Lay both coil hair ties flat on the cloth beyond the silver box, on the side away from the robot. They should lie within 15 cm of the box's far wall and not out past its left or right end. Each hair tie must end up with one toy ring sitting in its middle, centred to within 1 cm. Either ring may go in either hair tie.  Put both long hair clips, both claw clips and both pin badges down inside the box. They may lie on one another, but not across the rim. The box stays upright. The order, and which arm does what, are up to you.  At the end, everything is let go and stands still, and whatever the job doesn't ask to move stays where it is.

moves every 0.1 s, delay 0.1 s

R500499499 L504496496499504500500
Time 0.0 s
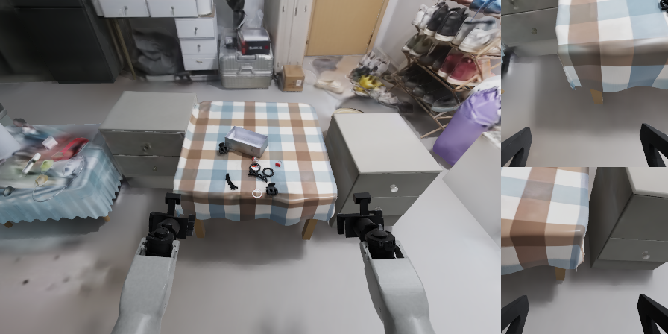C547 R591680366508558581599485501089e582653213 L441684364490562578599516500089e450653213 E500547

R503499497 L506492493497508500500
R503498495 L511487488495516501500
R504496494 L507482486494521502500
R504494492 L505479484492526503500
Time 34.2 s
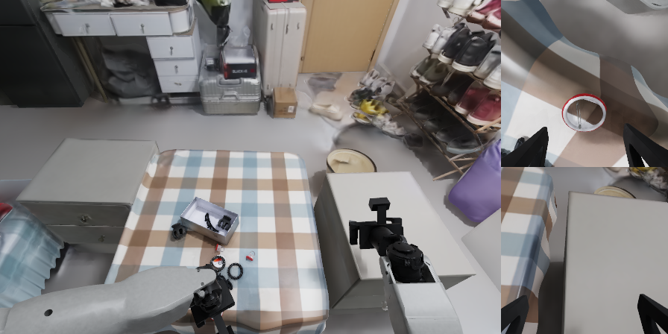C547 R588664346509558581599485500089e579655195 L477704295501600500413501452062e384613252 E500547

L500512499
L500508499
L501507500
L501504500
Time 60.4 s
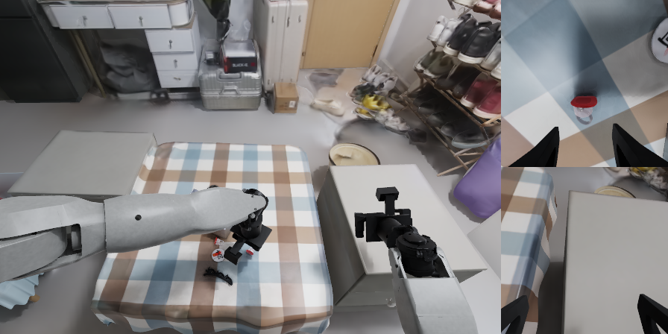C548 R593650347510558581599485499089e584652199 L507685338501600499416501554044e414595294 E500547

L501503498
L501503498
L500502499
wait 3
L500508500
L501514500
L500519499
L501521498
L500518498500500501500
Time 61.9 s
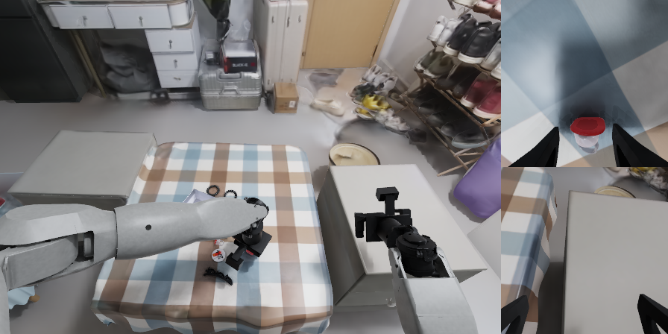C548 R593650347510558581599485499089e584652199 L508694338501600500416501554044e417600293 E500547

L499504500500500500460
L499502499500500500471
L499502499500500500475
L499502499500500500475
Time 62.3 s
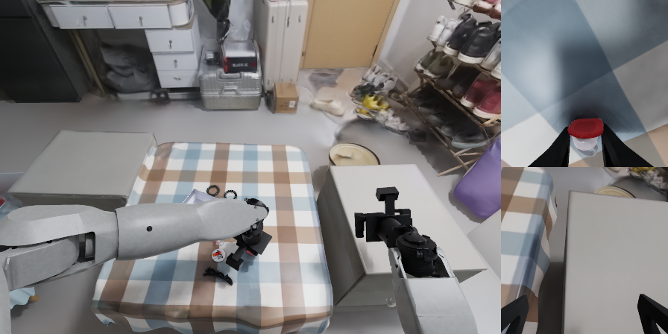C548 R593650347510558581599485499089e584652199 L508694338501600500416500554026e417600293 E500547

L498502500500500500475
L499502499
L499502499
L500502499
L499502500
L500502500
hold
L500502499
L499502499
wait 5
L500493500
L501484500
L500465504
L496450512
L487447536502495500490
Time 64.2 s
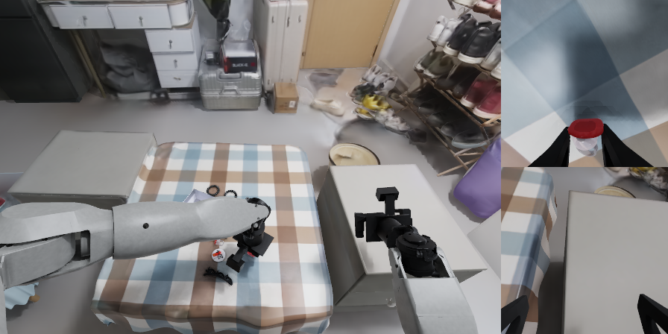C548 R593650347510558581599485499089e584652199 L508688335500600498416501555026e415597294 E500547

L479453555502492500490
L472472568502487501490
L469486571502484501490
L470495571501484501490
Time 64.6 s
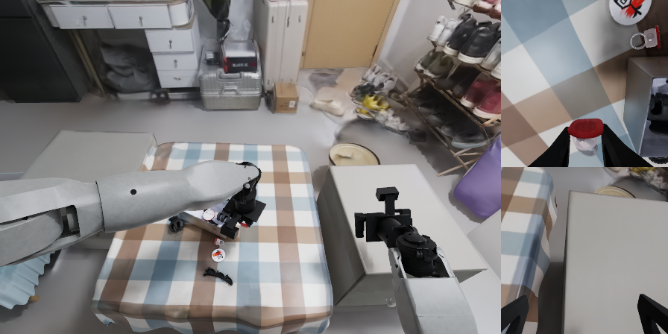C548 R593650347510558581599485499089e584652199 L498673360500600500408500540026e415587299 E500547

L474497567500485500490
L479493567501487500490
L481488570502489500490
L486498554503494501490
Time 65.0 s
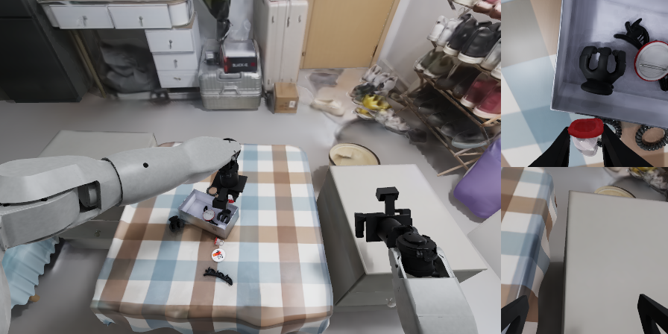C548 R593650346510558581599485499089e584652199 L489677379501600497403501523026e422582304 E500547

L494507540503498501490e530494514
L502510521
L505515503
L503513499
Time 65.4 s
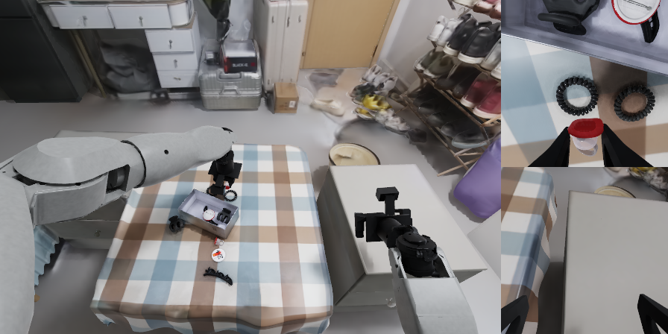C548 R593650346510558581599485499089e584652199 L486680391500600501402500520026e432578310 E500547

L501509501
L501502503
L502499503
L503497503
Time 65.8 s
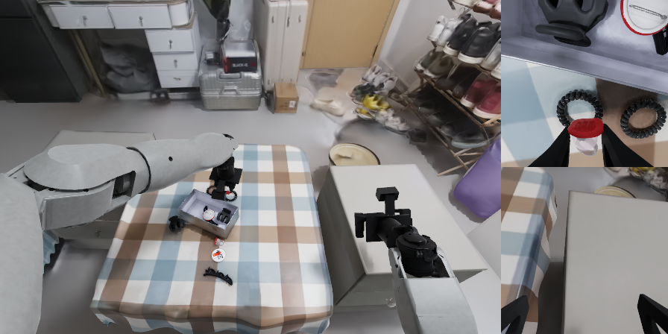C548 R593650346510558581599485499089e584652199 L486684391500600500402500519026e433581309 E500547

L502496503
L502497503
L502497503
L502498502
L501498502
L501499502
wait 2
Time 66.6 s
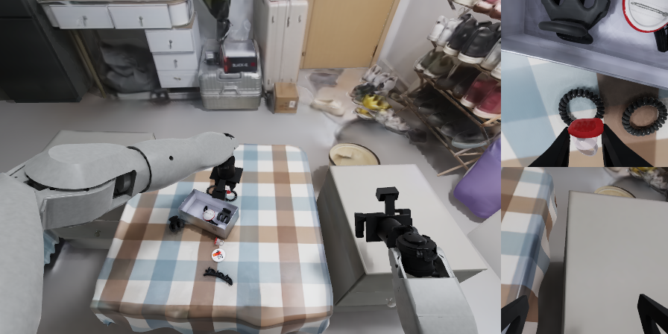C548 R593650346510558581599485499089e584652199 L486683391500600500402500520026e434581309 E500547

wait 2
L502508502
L504514504
L505521502
L505527496
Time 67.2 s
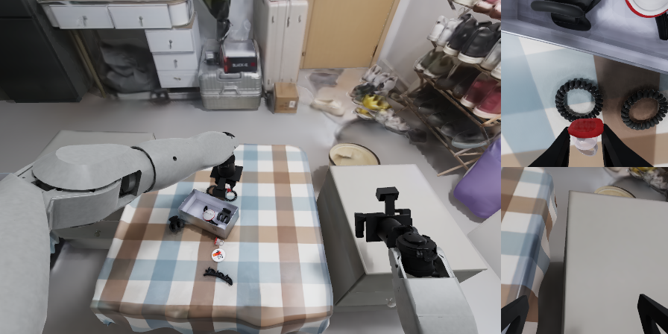C548 R593650346510558581599485499089e584652199 L487686394500600502402500519026e436583309 E500547

L502522495
L501516496
L499510498
L499507500
